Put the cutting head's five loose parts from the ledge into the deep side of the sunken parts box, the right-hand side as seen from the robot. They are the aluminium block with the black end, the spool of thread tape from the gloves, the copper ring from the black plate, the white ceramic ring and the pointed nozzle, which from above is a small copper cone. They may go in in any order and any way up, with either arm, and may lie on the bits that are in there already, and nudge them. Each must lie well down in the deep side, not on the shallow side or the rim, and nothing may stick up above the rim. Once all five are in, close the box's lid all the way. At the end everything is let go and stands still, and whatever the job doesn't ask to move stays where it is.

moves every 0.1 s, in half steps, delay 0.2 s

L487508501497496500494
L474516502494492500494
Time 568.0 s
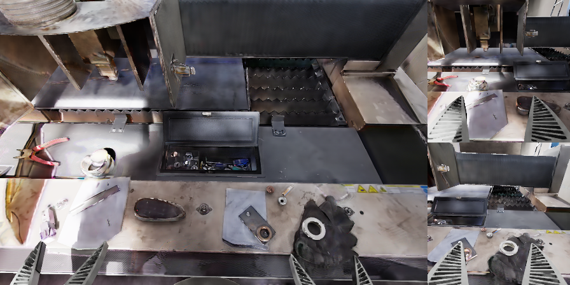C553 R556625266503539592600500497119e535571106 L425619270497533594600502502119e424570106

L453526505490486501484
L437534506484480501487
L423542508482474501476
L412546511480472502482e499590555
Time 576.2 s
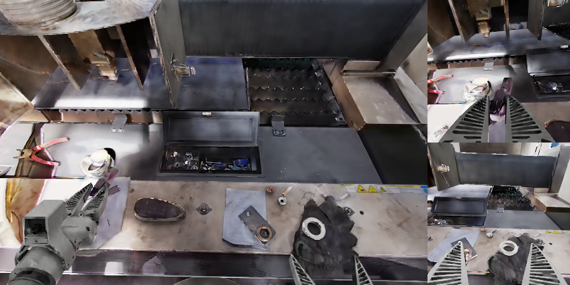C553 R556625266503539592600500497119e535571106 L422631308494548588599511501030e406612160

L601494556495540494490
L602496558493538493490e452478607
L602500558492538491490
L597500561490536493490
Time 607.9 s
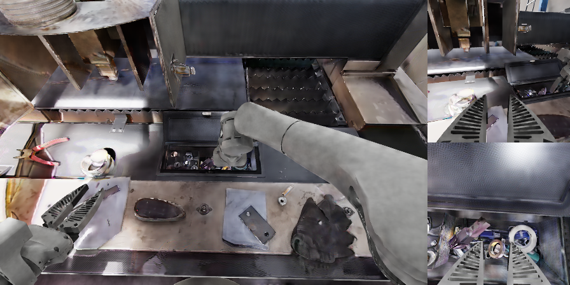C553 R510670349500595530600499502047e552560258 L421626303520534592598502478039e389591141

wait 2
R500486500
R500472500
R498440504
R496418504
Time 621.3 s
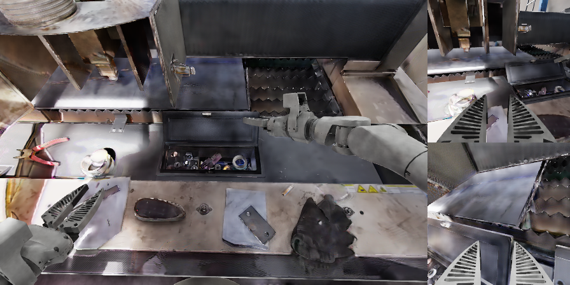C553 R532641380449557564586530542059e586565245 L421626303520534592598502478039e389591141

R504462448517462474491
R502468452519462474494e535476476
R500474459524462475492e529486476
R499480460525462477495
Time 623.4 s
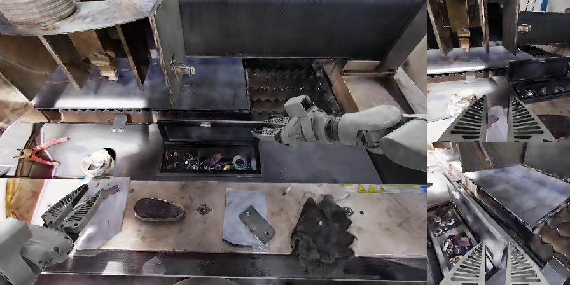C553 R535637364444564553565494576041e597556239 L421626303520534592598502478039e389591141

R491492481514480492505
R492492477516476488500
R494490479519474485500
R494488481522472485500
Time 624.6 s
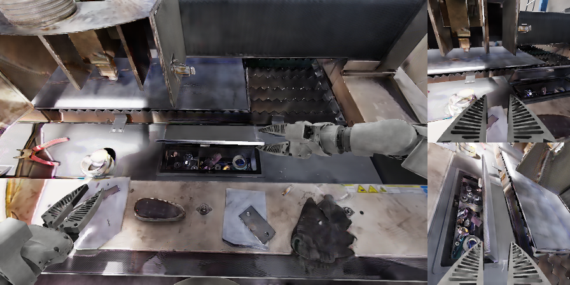C553 R535636353440563549515448584048e603554233 L421626303520534592598502478039e389591141

R495514474522476485500
R497512479522476485496
R494512479522476485500
R494512481523476487500
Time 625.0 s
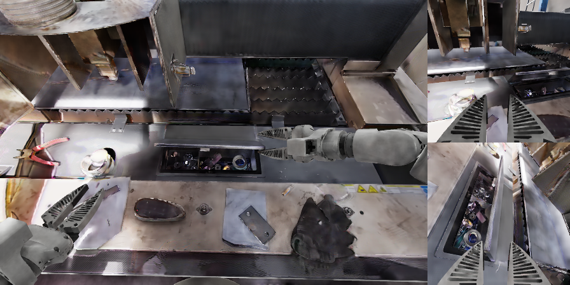C553 R536638349439562549493434575047e604555232 L421626303520534592598502478039e389591141

R495514480523476487500
R495518480523476487500
R497522479522476485500
R497524479522478485505
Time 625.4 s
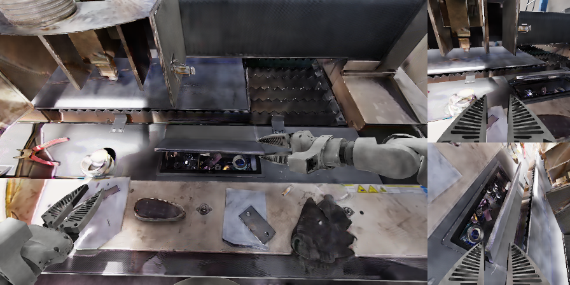C553 R535641346437561549473424559044e604556231 L421626303520534592598502478039e389591141

R495524480523478487505
R495526483522478488500e500520492
R496530484520480487500e500522492
R496530484517484489500
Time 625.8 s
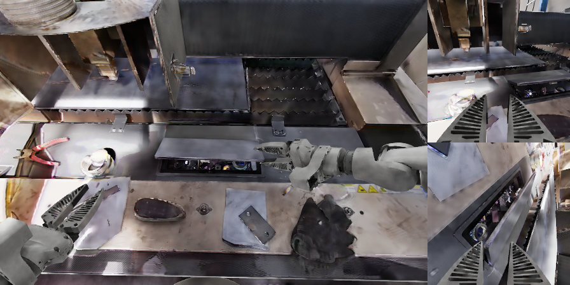C553 R535645342436559549455420538048e604557230 L421626303520534592598502478039e389591141

R496524487517486492500
R506510492510492496500
R519504494504496499500
R527498491
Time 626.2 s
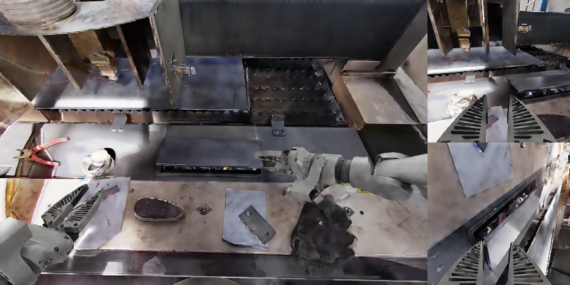C553 R536650340435558549444420522049e605559229 L421626303520534592598502478039e389591141

R532496490
R538476482
R542456475
R542444469
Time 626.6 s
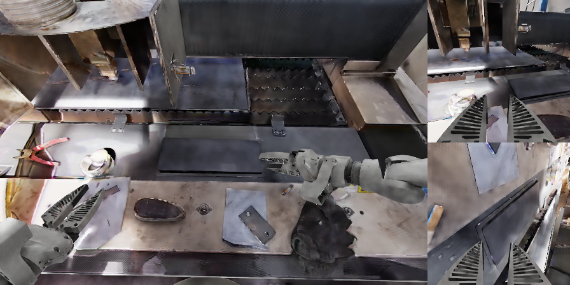C553 R541649338435558549444420520049e606559227 L421626303520534592598502478039e389591141

R542440469
R532452476
R523466481
R510484488
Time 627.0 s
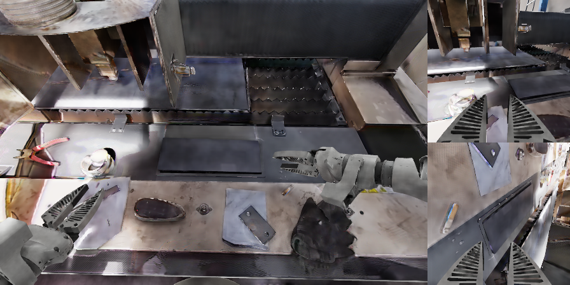C553 R549639333435558549444420520049e611554220 L421626303520534592598502478039e389591141

R503496494
R499502496
R499502496
R499502496
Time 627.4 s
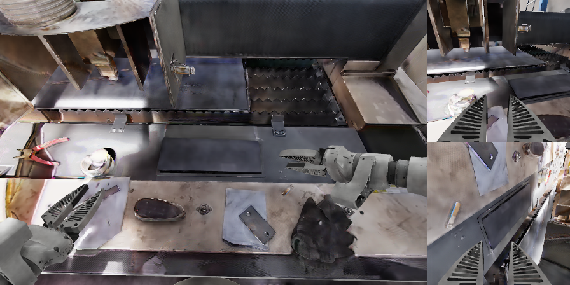C553 R552635332435557549444419520049e612553217 L421626303520534592598502478039e389591141

R497502497
hold
hold
hold
hold
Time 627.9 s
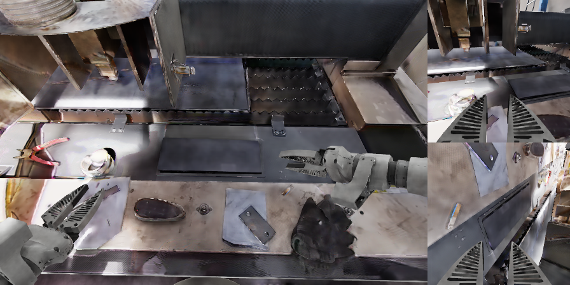C553 R552636331435558549444420520049e612553217 L421626303520534592598502478039e389591141

hold
hold
hold
hold
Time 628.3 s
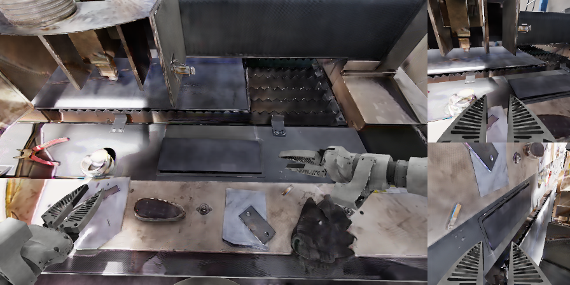C553 R552636331434558549444420520049e612553217 L421626303520534592598502478039e389591141

hold
hold
hold
hold
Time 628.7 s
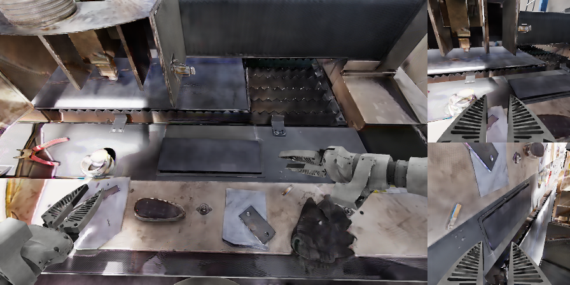C553 R552636331434558549444420520049e612553217 L421626303520534592598502478039e389591141

hold
hold
hold
hold
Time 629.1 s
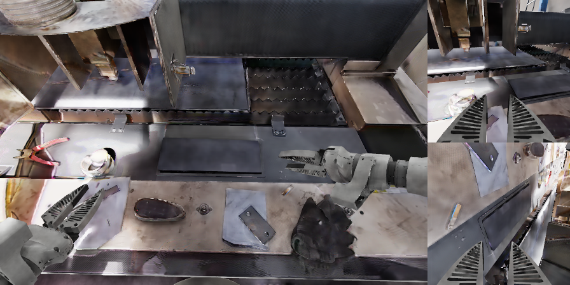C553 R552636331434558549444420520049e612553217 L421626303520534592598502478039e389591141

done
